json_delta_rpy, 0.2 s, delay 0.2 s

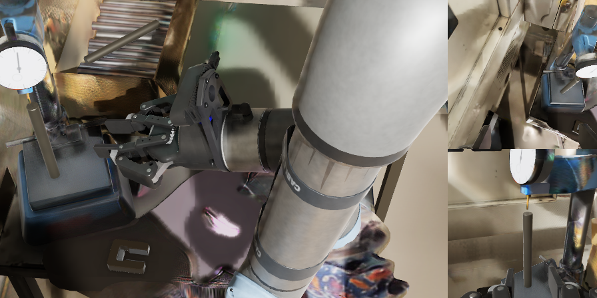R 446 2 188, 50 82 -29, 85 -52 0, 39. L 373 223 428, 47 -2 -88, 0 -100 2, 88. Camera -129 20 867, 60 -18 -78, -29 -96 0

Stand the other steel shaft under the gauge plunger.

{"right": {"position": {"x": 0.3, "y": -0.3, "z": 0.4}}}
